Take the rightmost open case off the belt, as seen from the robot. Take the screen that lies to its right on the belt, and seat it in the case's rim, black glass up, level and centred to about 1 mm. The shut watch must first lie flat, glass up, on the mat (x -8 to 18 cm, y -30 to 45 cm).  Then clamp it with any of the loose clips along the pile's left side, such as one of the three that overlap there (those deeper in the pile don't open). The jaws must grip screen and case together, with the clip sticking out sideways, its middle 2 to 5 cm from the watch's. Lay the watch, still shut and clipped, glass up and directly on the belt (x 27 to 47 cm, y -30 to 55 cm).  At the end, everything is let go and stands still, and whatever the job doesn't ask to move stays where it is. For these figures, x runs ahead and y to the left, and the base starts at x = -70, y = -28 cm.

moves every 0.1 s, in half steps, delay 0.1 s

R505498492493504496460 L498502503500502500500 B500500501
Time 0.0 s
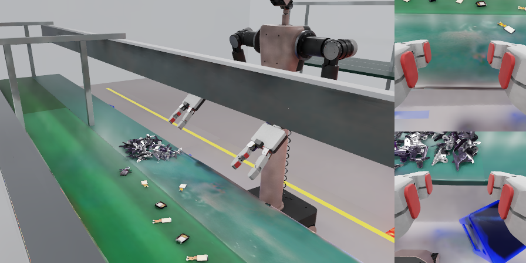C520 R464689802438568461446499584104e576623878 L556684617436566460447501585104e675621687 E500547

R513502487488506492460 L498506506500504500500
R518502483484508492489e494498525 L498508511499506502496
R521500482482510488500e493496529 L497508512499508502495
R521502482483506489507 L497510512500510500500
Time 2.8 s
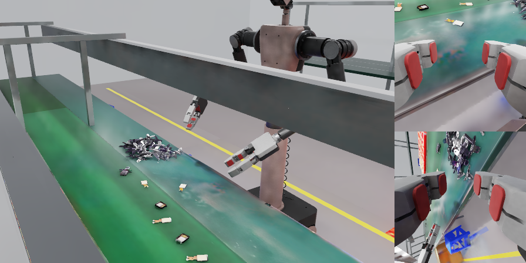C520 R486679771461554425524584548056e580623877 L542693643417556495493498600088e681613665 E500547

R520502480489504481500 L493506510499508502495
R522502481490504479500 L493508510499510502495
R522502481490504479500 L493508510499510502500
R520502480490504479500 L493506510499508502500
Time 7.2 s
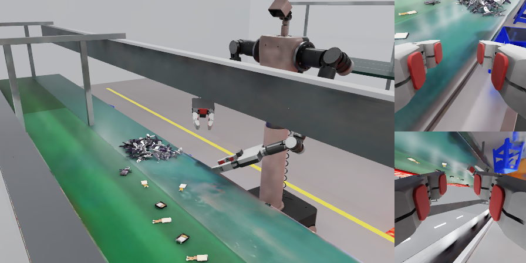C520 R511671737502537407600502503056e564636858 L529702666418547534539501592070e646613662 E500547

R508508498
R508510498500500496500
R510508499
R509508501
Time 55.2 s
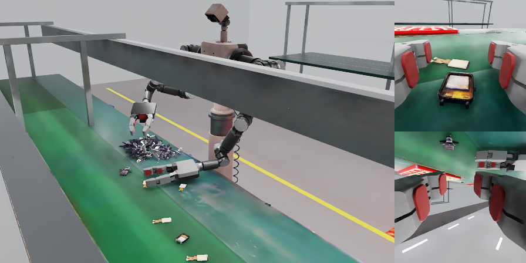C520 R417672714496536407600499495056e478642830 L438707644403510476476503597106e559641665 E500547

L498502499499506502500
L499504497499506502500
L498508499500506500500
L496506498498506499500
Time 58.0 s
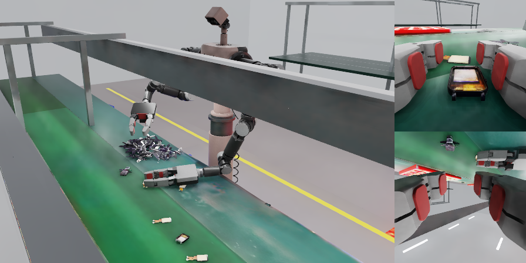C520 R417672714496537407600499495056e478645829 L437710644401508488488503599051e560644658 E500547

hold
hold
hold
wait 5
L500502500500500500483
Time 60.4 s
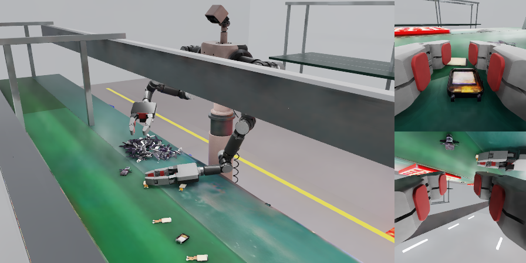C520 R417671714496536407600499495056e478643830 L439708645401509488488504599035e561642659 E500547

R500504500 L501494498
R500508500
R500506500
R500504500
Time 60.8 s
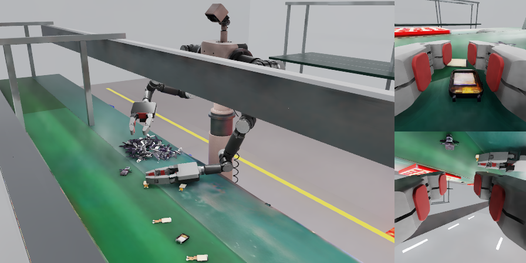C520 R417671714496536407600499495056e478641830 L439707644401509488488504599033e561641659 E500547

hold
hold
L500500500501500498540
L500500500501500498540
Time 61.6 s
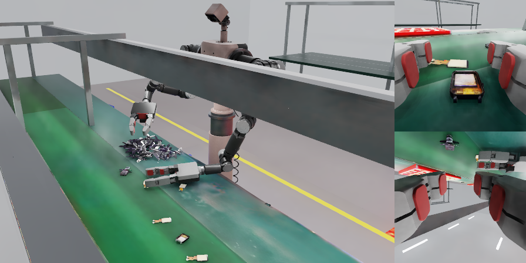C520 R417672714496536407600499495056e479641830 L439707644401509488488504599106e561641658 E500547

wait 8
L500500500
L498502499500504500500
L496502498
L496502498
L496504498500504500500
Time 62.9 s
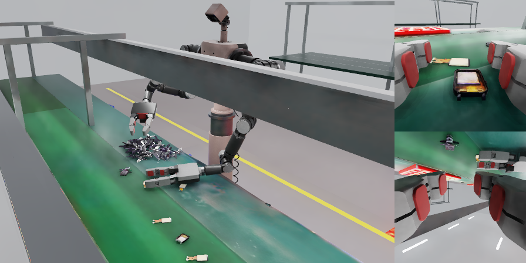C520 R417672714496536407600499495056e478642830 L439708643401509489489504599106e561641657 E500547

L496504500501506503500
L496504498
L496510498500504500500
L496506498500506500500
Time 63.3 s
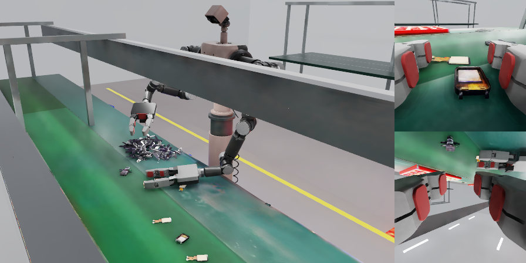C520 R417672715496537407600499495056e478644830 L438708643401509492492503600106e561642656 E500547

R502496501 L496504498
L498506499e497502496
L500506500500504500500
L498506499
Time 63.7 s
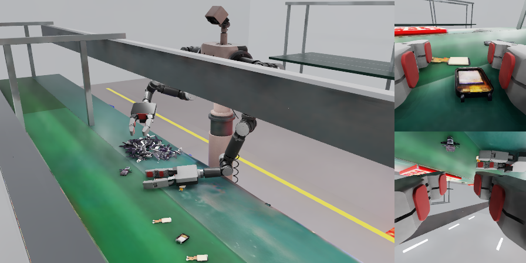C520 R417672715495537407600499495056e478645830 L438709643401509494495504600106e560643655 E500547

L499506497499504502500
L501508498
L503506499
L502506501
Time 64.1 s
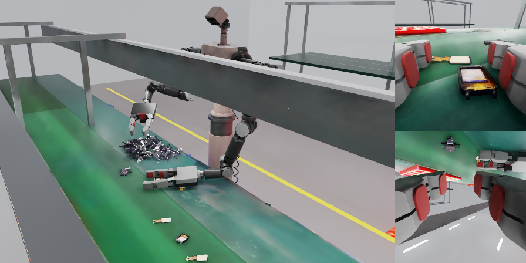C520 R417672715495537407600499495056e478646830 L438709643400508496496504600106e560644653 E500547

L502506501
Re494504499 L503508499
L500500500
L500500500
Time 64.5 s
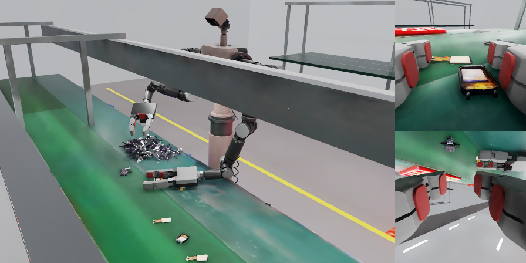C520 R417672715495537407600499495056e478647830 L438709643400507496496504600106e560645653 E500547

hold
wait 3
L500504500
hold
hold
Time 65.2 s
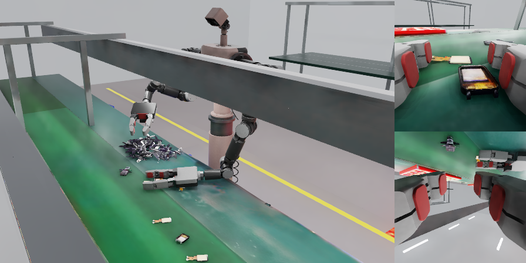C520 R417672715495537407600499495056e478647830 L438710643400507496496503600106e560645653 E500547

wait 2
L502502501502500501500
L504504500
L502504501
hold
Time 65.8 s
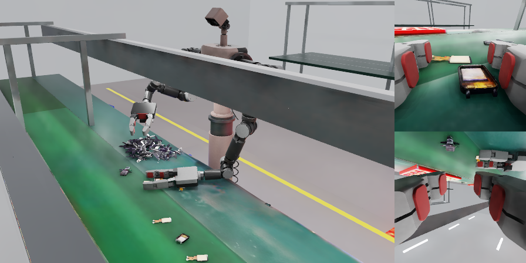C520 R417672715495537407600499495056e478647830 L438710643400507496496503600106e561645653 E500547

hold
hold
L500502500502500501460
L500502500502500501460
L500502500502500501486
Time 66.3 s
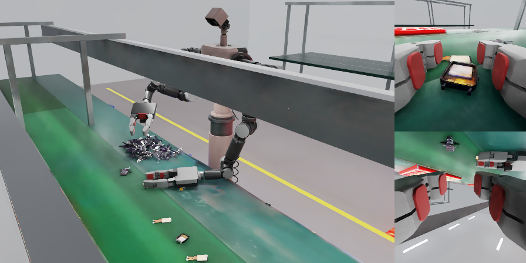C520 R417672715495537407600499495056e478647830 L438710643400508496496503600063e561645653 E500547

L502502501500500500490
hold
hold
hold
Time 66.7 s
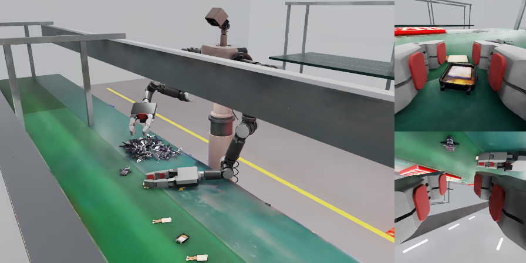C520 R417672715495537407600499495056e478647830 L438710643400507496496503600052e561645653 E500547

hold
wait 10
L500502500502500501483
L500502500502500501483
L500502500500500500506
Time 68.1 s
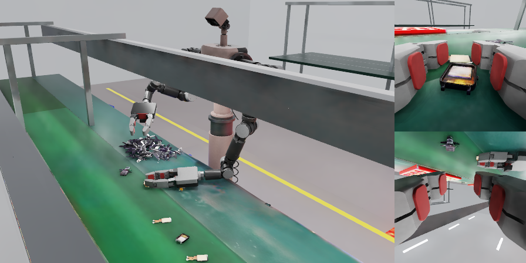C520 R417672715495537407600499495056e478647830 L438710643400508496496503600030e561645653 E500547

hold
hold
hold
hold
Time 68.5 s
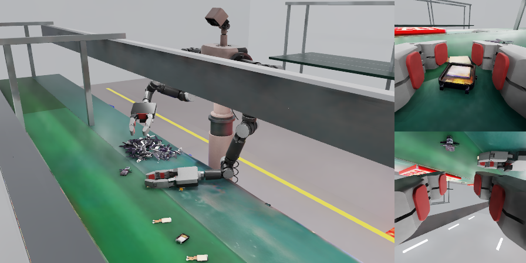C520 R417672715496537407600499495056e478646830 L438710643400508496496503600035e561644653 E500547

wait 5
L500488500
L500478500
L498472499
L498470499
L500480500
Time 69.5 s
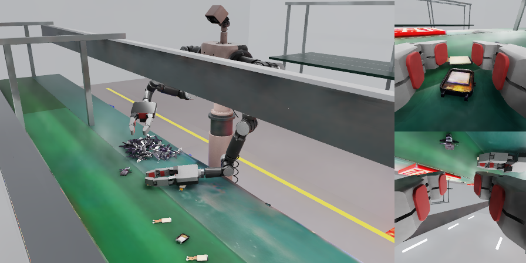C520 R418671714496536407600499495056e478643830 L439706643400508496496503600035e561641653 E500547

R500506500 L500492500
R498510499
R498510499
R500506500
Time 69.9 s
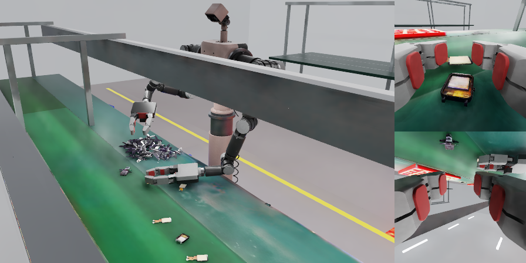C520 R418671714496537407600499495056e478641830 L439705643400508496496503600035e561640653 E500547

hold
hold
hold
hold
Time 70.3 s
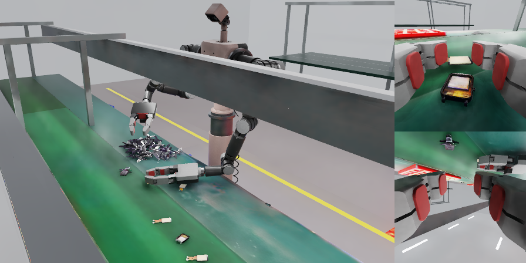C520 R418672714496536407600499495056e478641830 L439705643400508496496503600035e561640653 E500547

hold
L508500502
L513498505
L517500507
L517500507
L517498507
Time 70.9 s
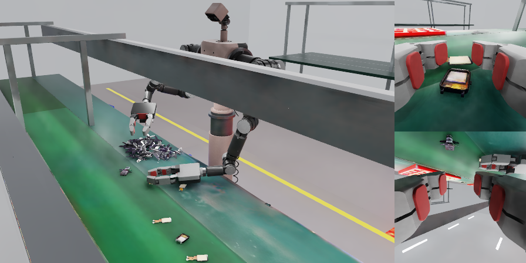C520 R418672714496537407600499495056e478640830 L442706644400508496496502600035e563640654 E500547

L515500506
L513498505
L508498502
L508498502
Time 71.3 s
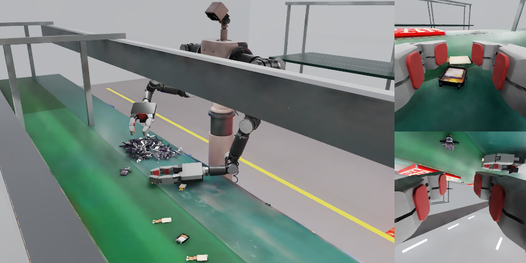C520 R418671714496537407600499495056e478640830 L444705645400508496496502600035e567640654 E500547

L510500503e556518484
L510500503e565518480
R500504500 L512500499
L508502502
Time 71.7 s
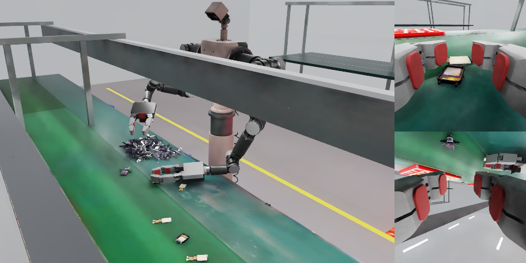C520 R417671714496536407600499495056e479639830 L446705646400508496496503600035e573641652 E500547

L508500502500502500500
L508500502
L506502501
L504502502
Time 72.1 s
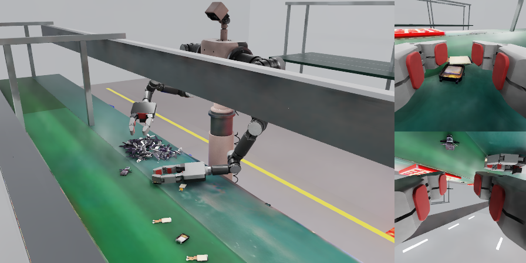C520 R417671714496536407600499495056e479639830 L448705646400508497497502600035e575641651 E500547

L504500502
L506500501
L504502500
L504502500
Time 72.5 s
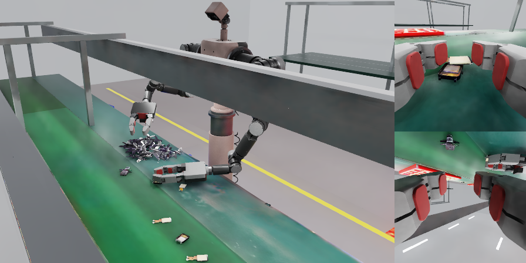C520 R417671714496536407600499495056e479639830 L448705647400508497497502600035e576641651 E500547

L504500502
L505502503
L505502503
L504502500
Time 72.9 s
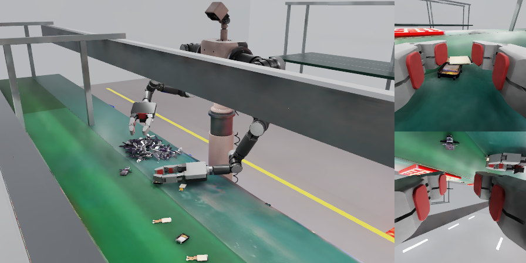C520 R417671714496536407600499495056e479639830 L449705647400508497497502600035e577641651 E500547

L504500500
L504500502
hold
hold
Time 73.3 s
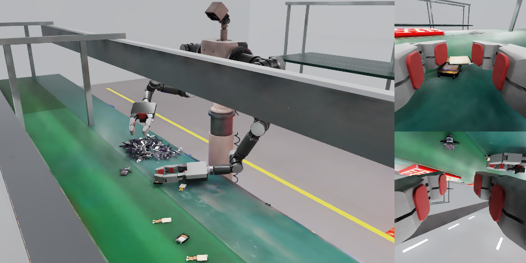C520 R417671714496536407600499495056e479639830 L450705648400508497497502600035e578641651 E500547

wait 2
L499500497500504500500
L500500496500508500500
L499502493500510500500
L497502494500510500500
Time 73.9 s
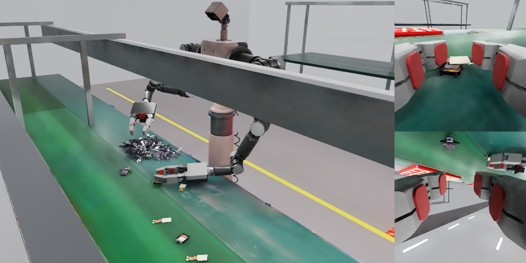C520 R417671714496536407600499495056e479639830 L451706646400509501501502600035e576641649 E500547

L496500495500510500500
L497500496500508500500
L498500495498508499500
L498500495500508500500
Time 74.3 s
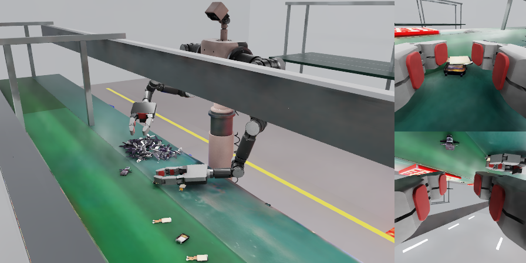C520 R417671714496536407600499495056e479640830 L450705646401509507507502600035e571639647 E500547

L498500495500508500500e474504498
L496502495500508500500e480504494
L497502494500508500500
L498500492501508503500
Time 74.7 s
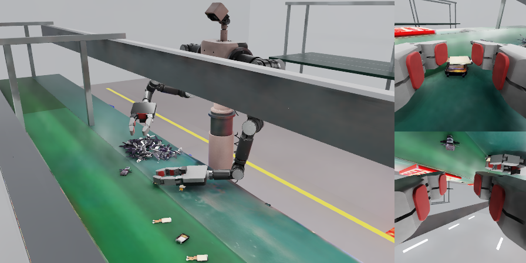C520 R417672715496537407600498495056e478641830 L450705645401509513513503599035e567639645 E500547

L498504495500506500500
L500504496500506500500e490504488
R500496500 L500500496500508500500e489498487
R500494500 L497500496500506500500
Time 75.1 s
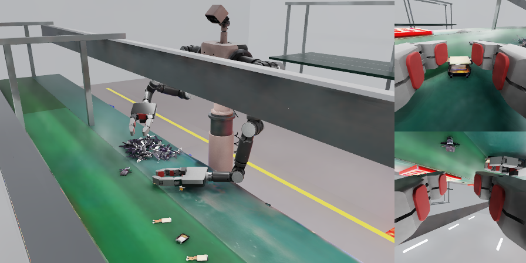C520 R417673715496537407600499495056e478643830 L449705644402508518518503598035e566641643 E500547

L499502497
R500496500
hold
hold
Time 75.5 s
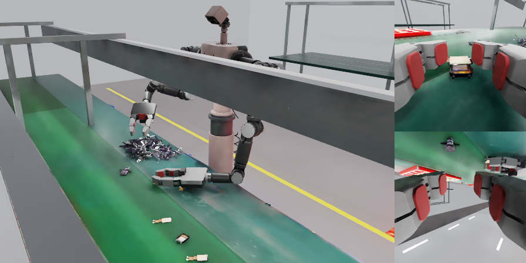C520 R417672715496537407600499495056e478644830 L449705644402508518519503598035e566641642 E500547

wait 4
L501504503
L501504503
L499504502
L500506500
L501506503
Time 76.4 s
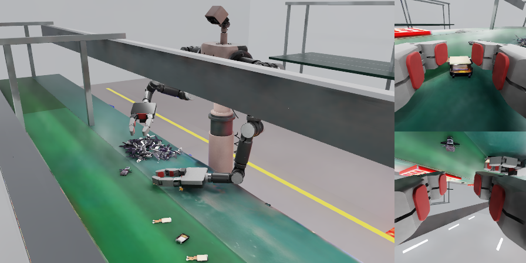C520 R417672715496537407600499495056e478644830 L449706644402509518519503598035e566641642 E500547

L501506503
hold
L500504500
L500506500
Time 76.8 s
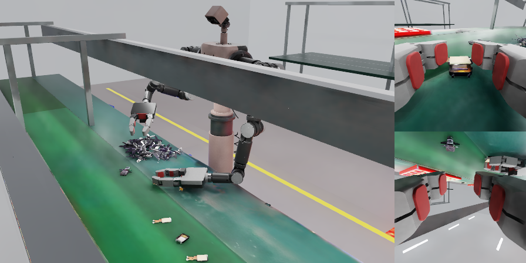C520 R417672715496537407600499495056e478644830 L449707644402509518519503598035e565641642 E500547

L500506500
hold
hold
hold
L500500500500500500540
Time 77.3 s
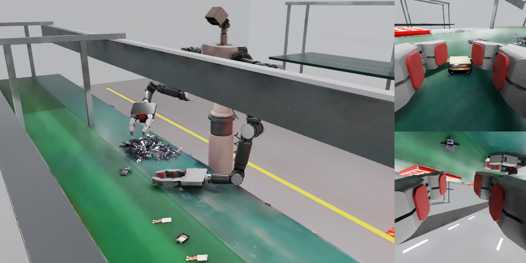C520 R417672715496537407600499495056e478645830 L449707644402508519519503598035e565642642 E500547

L500502500500500500540
L500502500500500500540
L500500500500500500533
L500500500500500500513
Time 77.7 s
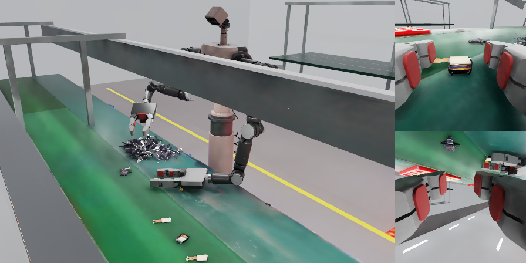C520 R417672715496537407600499495056e478645830 L449707644402508519519503598104e565642642 E500547

hold
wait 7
L503500499500496500500
L504500500500494500500
L504500502501494498500
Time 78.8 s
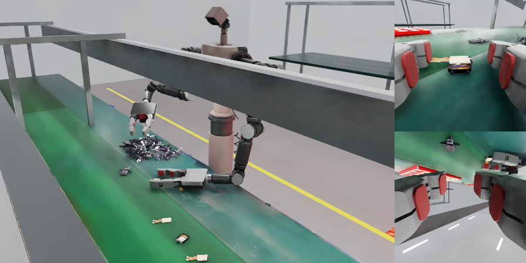C520 R417672715496537407600499495056e478645830 L449707645402508517517503598106e566642643 E500547

L504496500500492500500
L505500498498492499500
L504498500500492500500
L504498500500490500500
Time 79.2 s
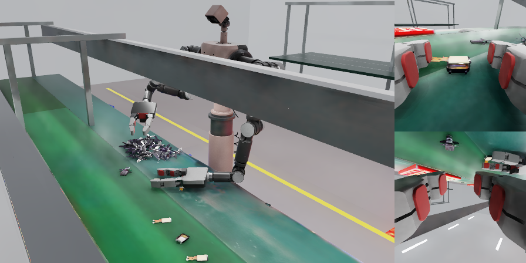C520 R417671714496537407600499495056e478643830 L450707644401508512512503599106e566641646 E500547

L504498500501494498500e516492508
Re497486501 L502500501501496498500e536494492
Re497486501 L504500497501492498500e543498491
L509502509
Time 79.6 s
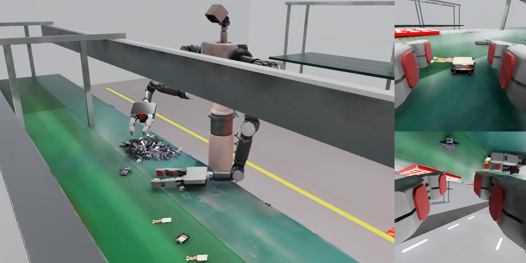C520 R417672715496537407600499495056e478642830 L451708644401509508508503600106e566641649 E500547

L503502504
hold
hold
hold
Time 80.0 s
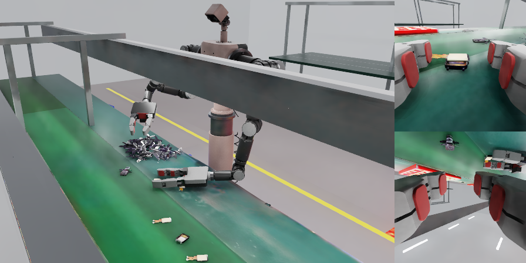C520 R417671714496537407600499495056e479642830 L451708645401509508508503600106e567641649 E500547

L501500498
L499502497
L499502497
L501502498
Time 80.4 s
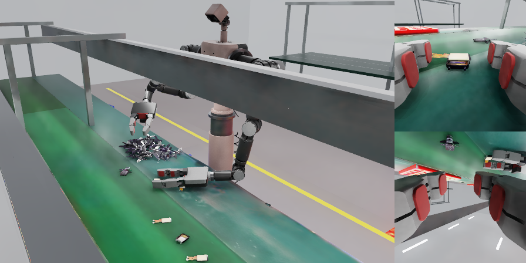C520 R417672714496536407600499495056e479642830 L451708644401509507508503600106e567641649 E500547

L501504498
hold
L504502497e505508496
L503504499e505508496
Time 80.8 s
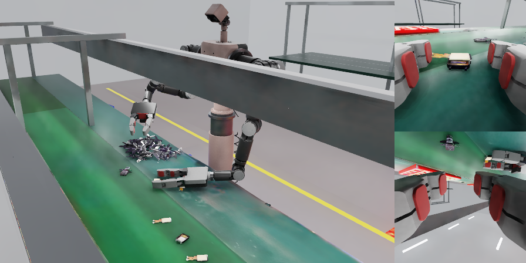C520 R417672714496536407600499495056e479642830 L451708644401509507507503600106e567641649 E500547

L504508500
L504504500
L503504499
L503506499
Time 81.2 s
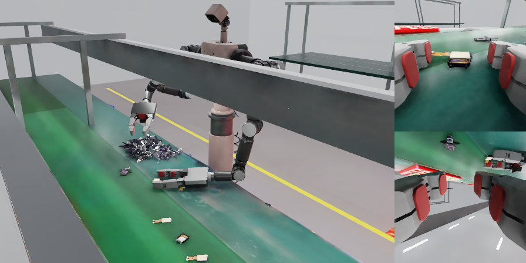C520 R417672714495536407600499495056e479642830 L451709644401509507507503600106e568642648 E500547

L503506499
L503504499
Re495512497 L503504499e501514498
Re495512497 L504506500e501514498
